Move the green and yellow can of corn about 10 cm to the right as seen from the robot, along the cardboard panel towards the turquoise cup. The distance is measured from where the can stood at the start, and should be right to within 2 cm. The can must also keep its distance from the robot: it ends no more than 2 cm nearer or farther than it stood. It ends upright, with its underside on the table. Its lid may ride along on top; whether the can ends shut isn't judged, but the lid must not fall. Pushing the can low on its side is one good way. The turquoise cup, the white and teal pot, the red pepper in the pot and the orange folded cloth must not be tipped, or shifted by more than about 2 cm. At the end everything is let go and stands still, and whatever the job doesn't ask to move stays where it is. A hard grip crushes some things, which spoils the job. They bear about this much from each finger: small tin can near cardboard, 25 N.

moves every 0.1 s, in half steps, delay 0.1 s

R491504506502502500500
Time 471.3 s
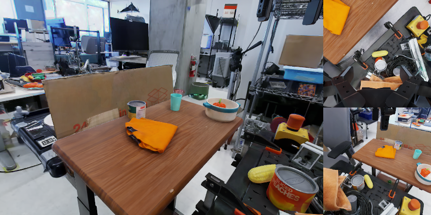C521 R555492336502600496599499511085

R481508509502504500500
R458522524506512499493
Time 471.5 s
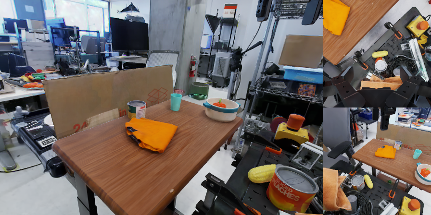C521 R554493336502600497599499511085

R441532533508516501493
R413548548514524499485
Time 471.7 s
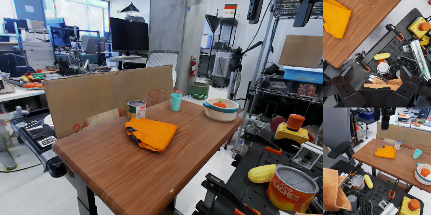C521 R548495340501600500600499505078

R400556555514528499492
R387566561516532499484
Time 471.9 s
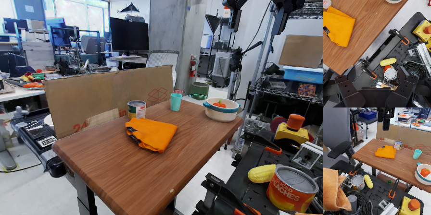C521 R542498343501600503600499499074

R385566563516532499491
R383570564518532499483
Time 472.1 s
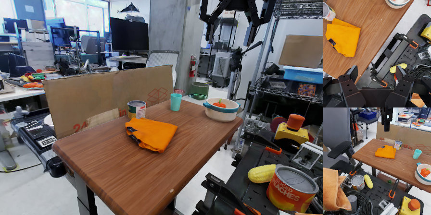C521 R529505350502599510599499487062

R385570563518532499491
R387574561518532499484
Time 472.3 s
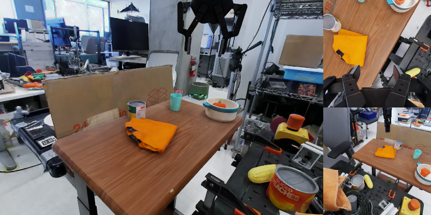C521 R519511356504599515597500476053

R387574561518534499492
R389578561518534499484
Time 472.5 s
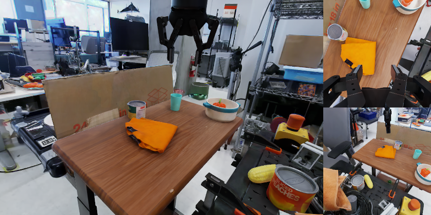C521 R508518362506598521594502467046

R389580561518532499491
R393586560516532499489
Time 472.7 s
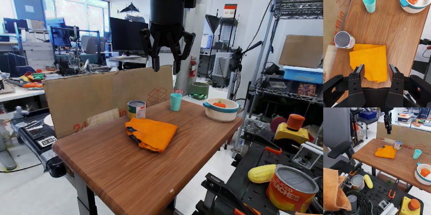C521 R498525368508596526590504457038

R395588558516532499500
R402594554518532499500
